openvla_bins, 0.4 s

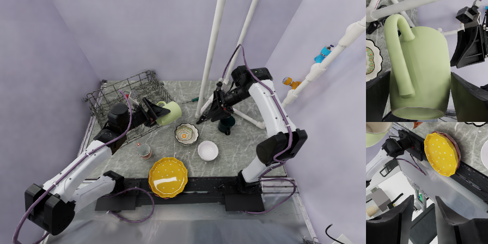R 120 -22 672, -73 41 54, 68 38 63, 29. L -86 -35 690, 72 -46 51, 40 -33 -86, 78. Camera 855, 2 -52 -86

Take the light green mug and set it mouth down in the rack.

150 123 169 155 171 109 82 76 134 158 57 85 84 105
